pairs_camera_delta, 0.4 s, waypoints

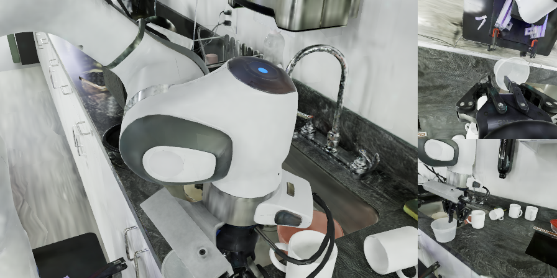R 19 209 601, -9 80 60, -57 -54 62, 40. Camera 727, 0 -87 -50

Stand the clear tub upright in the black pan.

position x=-2 y=+16 z=+12 rotation rx=-0.6 ry=-0.4 rz=-0.3
